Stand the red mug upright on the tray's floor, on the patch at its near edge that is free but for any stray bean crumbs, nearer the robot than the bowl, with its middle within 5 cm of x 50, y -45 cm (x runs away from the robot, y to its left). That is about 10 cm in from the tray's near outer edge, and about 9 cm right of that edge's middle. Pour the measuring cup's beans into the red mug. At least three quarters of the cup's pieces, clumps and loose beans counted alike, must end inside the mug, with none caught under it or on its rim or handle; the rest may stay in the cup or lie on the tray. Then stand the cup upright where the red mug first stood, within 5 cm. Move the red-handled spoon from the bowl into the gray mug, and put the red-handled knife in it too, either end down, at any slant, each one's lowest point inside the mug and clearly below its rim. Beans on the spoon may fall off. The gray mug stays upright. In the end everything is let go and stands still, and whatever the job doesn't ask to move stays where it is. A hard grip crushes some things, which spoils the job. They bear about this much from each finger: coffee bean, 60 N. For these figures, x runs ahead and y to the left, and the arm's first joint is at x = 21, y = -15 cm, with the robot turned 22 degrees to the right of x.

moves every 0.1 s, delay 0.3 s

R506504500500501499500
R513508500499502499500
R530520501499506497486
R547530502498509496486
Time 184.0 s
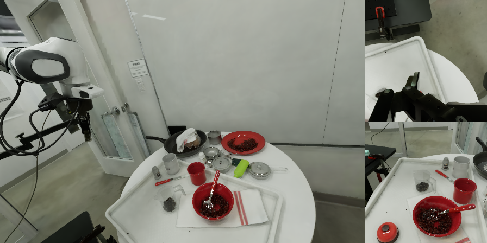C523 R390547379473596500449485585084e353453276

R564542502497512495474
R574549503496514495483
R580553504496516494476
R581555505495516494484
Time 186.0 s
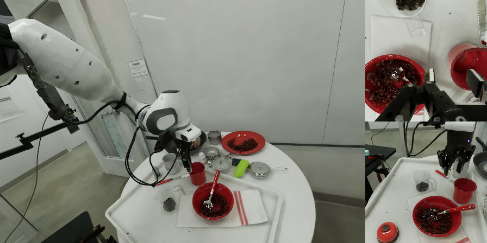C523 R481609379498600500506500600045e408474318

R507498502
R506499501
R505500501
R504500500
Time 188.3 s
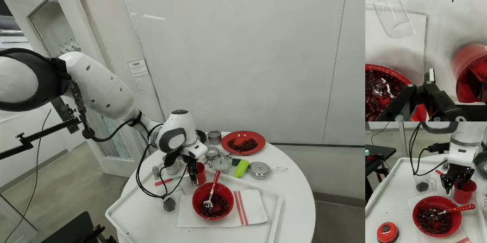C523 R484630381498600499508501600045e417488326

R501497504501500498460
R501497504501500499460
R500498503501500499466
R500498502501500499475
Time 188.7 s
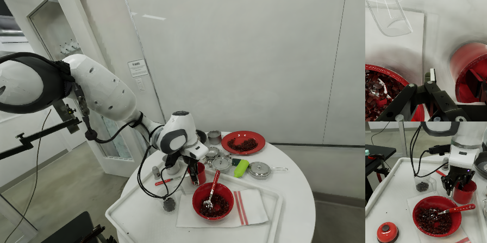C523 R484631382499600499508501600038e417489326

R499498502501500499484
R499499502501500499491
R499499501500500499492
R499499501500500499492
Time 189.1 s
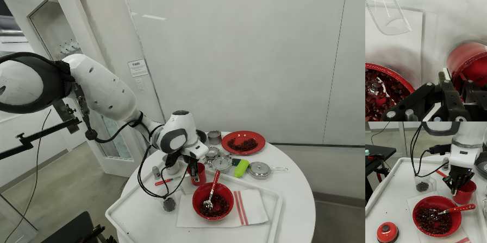C523 R485631382499600499508501600008e417489326

hold
hold
hold
hold
R500500498
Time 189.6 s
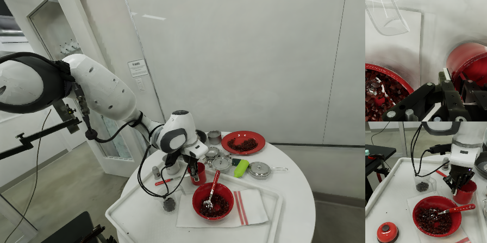C523 R485631383499600500508501600008e417489326

R499500498
R499500498
R499494498
R499489498
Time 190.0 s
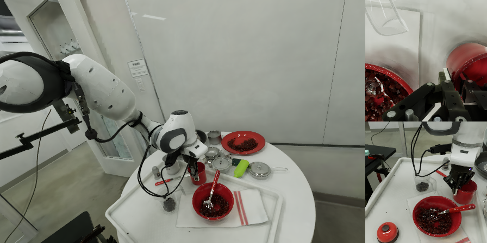C523 R485631383500600500508500600008e417489327

R498473496
R498458495
R494441486
R490430477
R483434459499498502492
R478442444499496503492
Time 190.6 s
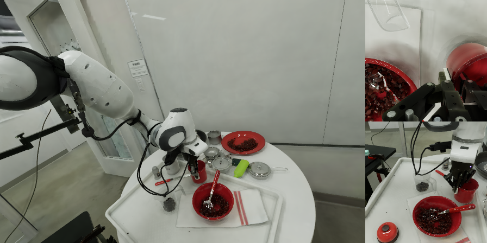C523 R486626383502600500509500600008e415486325

R472461426499494503492
R469476415499492503492
R467487409500491503492
R468492410501490502492
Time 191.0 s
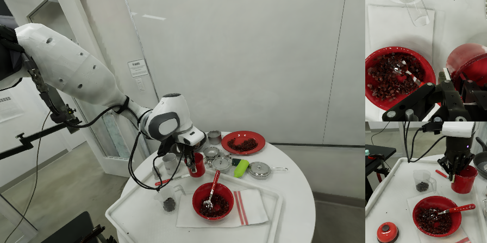C523 R485610373503600500509500600008e408474317

R469494412502490501492
R470493414502490500492
R472497420502491500492
R474501426503491500492
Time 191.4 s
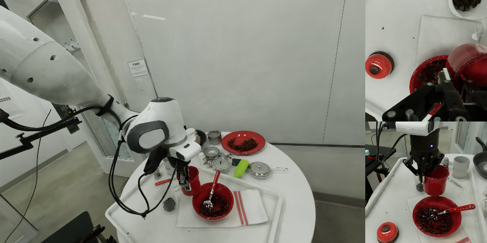C523 R477607347500600498503502600008e401465306

R479513439503492499492
R483523449503494499492
R489534466502495499492
R494541478501496500492
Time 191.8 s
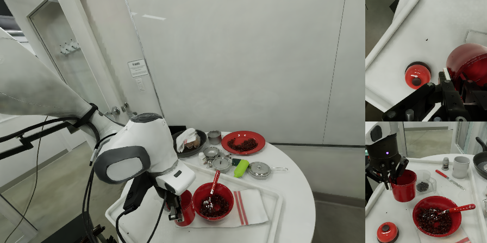C523 R470609322499600498496502600008e397460297

R499541490501497500492
R503540496
R506532501
R508526503
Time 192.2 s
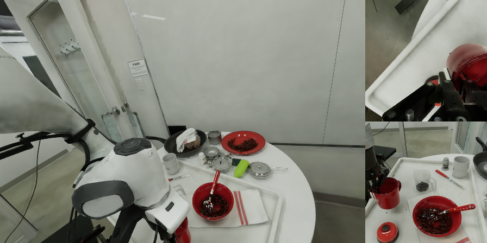C523 R464618310500600499493501600008e399461295

R510519504
R511515505
R511511505
R510508505
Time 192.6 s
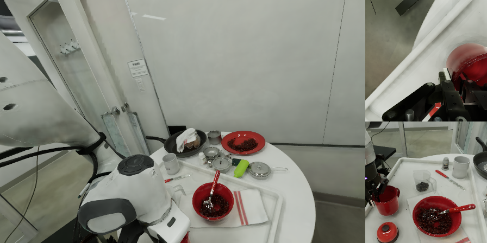C523 R463627308500600498493502600008e407466298

R510507505
R509506504
R509505504
R509505504
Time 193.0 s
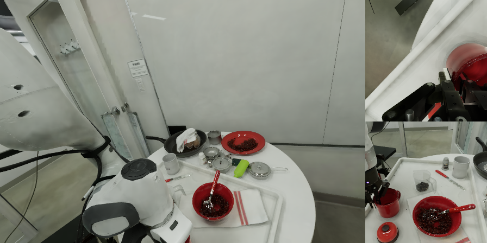C523 R463630309500600498493502600008e410468299

R509503504502498500532
R508502504502498500532
R508502504502498500532
R508502504502498500523
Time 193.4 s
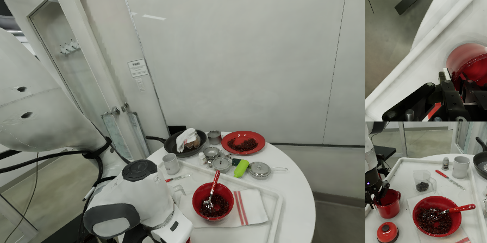C523 R463631309500600498493502600008e410468299

R507502504502498500515
R507502504502498500506
R506502503
R505503502
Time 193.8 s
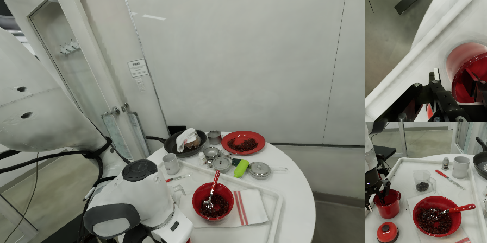C523 R464630309500600499493501600037e411468299

R502503501
R500502501
hold
hold
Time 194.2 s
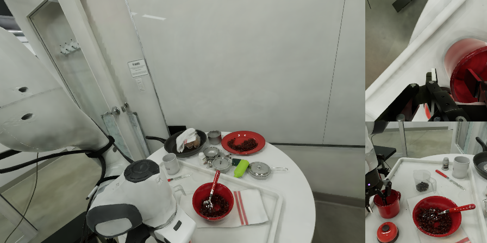C523 R465631309500600500491500600040e411469298

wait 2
R500492500
R500486500
R500469501
R499453502499500502500
R498443514498499507500
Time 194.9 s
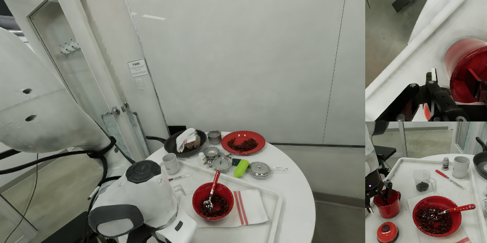C523 R466631310500600500491500600040e411469298

R498439525496497511500
R501449547494495517511
R505463562491494523511
R509479575489493528510
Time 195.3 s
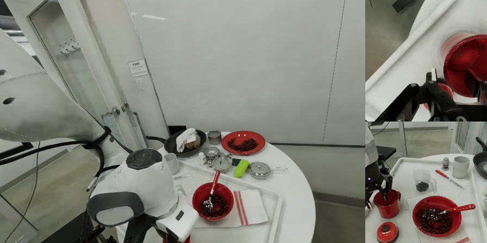C523 R467622312497600500489499599040e406465297

R514492582488492531500
R519503583488492532500
R519511559490495525500
R522513557491496523500
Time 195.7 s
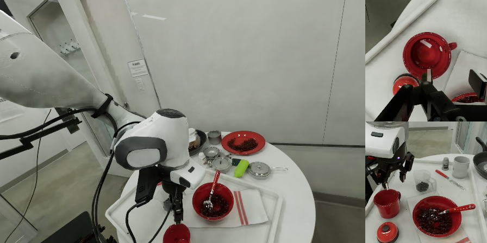C523 R467608331476597495481500598051e403464301

R519510540492498518500
R518504546492497520500
R517501548492497519500
R515500542492497516500
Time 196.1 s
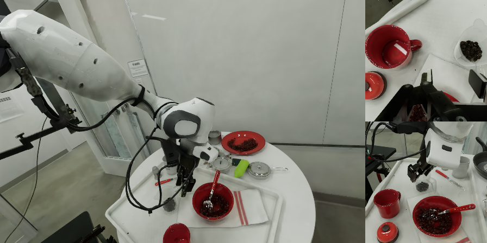C523 R470609351453587486472500596051e417479312

R514503536492498513500
R513504529493499510500
R511503519493500507500
R510502510494501503500
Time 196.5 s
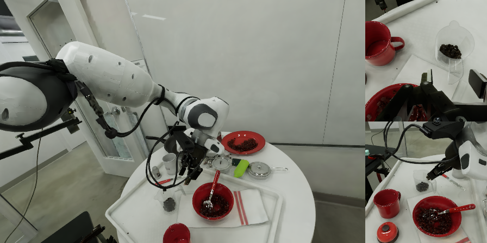C523 R472609364438577482468497595051e427497320

R507500504494502501500
R505498501494502500500
R503496500494502500500
R502496499494502499500
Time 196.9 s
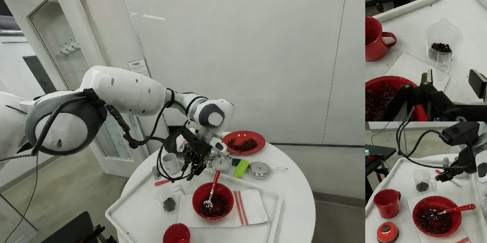C523 R474610370433571479466495594051e431511324

R501498499495502499500
R501499498496501499500
R501500497
R501501497
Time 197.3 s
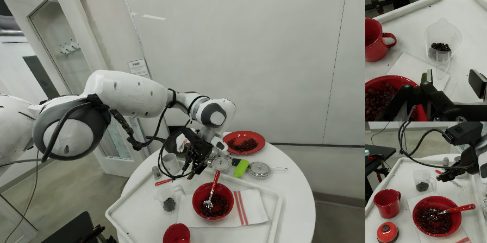C523 R475609370432571479467497594051e432514324

R501501497
R501500497
R501500497
R501499498
